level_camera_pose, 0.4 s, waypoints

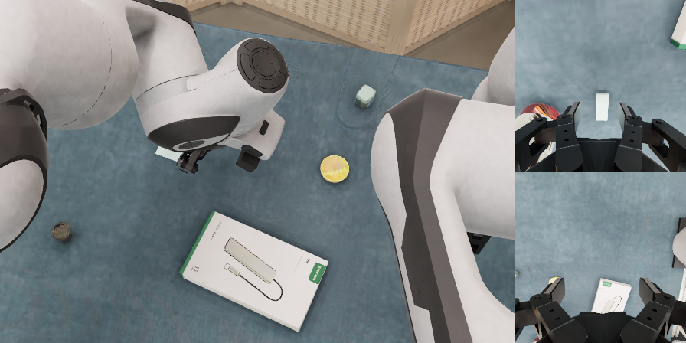R 227 701 270, -1 100 -3, -17 -3 -98, 85. L -104 954 463, -34 93 13, -37 0 -93, 45. Camera 1003, 0 91 40, 100 0 0
R557675317499600497483497402085 L474738366466593513463500407045

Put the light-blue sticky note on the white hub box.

L473744365467593513464500407045
